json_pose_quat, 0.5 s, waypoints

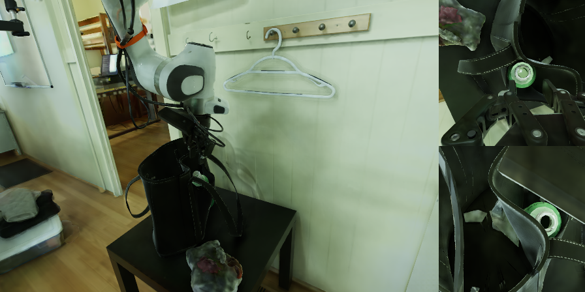R 603 65 -129, 4 21 -98, 19 96 21, 42. Camera 80 -410 191, 75 55 -38, 56 -82 -8
{"arm": {"position": [0.603, 0.065, -0.129], "rotation": [0.011, 0.095, 0.990, 0.105], "gripper": 0.042}}

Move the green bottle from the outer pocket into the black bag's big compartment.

{"arm": {"position": [0.608, 0.077, -0.200], "rotation": [0.008, 0.096, 0.990, 0.105]}}
